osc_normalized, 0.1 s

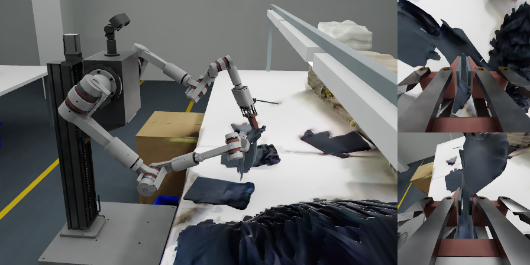R 584 -98 213, 14 86 -49, 95 -26 -18, 9. L 633 -3 286, 39 5 -92, 55 -81 19, 9. Camera 563 -1713 872, -10 93 -34, 99 11 0

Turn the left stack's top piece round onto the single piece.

[0.000, -0.001, 0.002, 0.000, 0.000, 0.000, 1.00, 0.000, 0.000, 0.000, 0.000, 0.000, 0.000, 1.00]
